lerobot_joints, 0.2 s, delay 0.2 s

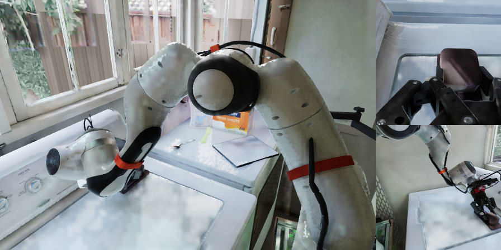R joints -3 34 7 -102 -59 106 -45, 604 -157 41, -12 -80 -59, -99 15 -1, 50. Camera 130 475 606, 34 -83 -44, -93 -38 0
{"j1.pos": -3.0, "j2.pos": 33.8, "j3.pos": 7.3, "j4.pos": -102.0, "j5.pos": -59.2, "j6.pos": 105.8, "j7.pos": -44.8, "grip.pos": 56}

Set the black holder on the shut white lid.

{"j1.pos": -2.8, "j2.pos": 35.3, "j3.pos": 7.5, "j4.pos": -99.2, "j5.pos": -57.7, "j6.pos": 103.8, "j7.pos": -45.5, "grip.pos": 11}
